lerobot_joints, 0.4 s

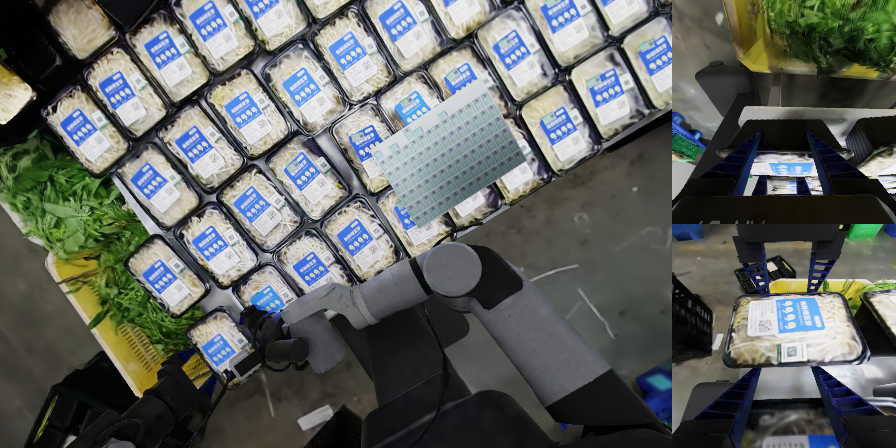R joints -61 -8 79 -82 -52 37 -94, 235 256 55, -2 73 -68, 100 2 0, 72. L joints 6 65 -1 -95 86 75 1, 241 378 48, 1 -33 -94, 100 2 0, 70. Camera 428 -110 828, -10 7 -99, -54 -84 0
{"right_j1.pos": -61.2, "right_j2.pos": -8.2, "right_j3.pos": 79.0, "right_j4.pos": -81.8, "right_j5.pos": -52.3, "right_j6.pos": 37.3, "right_j7.pos": -94.4, "right_grip.pos": 70, "left_j1.pos": 5.6, "left_j2.pos": 65.0, "left_j3.pos": -1.3, "left_j4.pos": -94.8, "left_j5.pos": 86.4, "left_j6.pos": 75.3, "left_j7.pos": 1.1, "left_grip.pos": 68}

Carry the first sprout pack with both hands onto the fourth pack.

{"right_j1.pos": -61.9, "right_j2.pos": -8.5, "right_j3.pos": 79.2, "right_j4.pos": -83.2, "right_j5.pos": -52.0, "right_j6.pos": 36.9, "right_j7.pos": -93.1, "right_grip.pos": 69, "left_j1.pos": 6.3, "left_j2.pos": 65.1, "left_j3.pos": -0.6, "left_j4.pos": -96.2, "left_j5.pos": 87.4, "left_j6.pos": 75.6, "left_j7.pos": 0.3, "left_grip.pos": 67}
